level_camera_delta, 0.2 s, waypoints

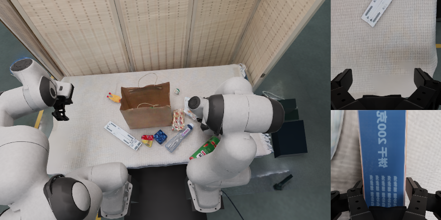R 277 1077 516, 44 88 17, 82 -47 32, 53. L -481 791 421, 0 100 0, 4 0 -100, 85. Camera 1132, -1 88 47, 100 1 0

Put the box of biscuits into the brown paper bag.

R499498499500500500467
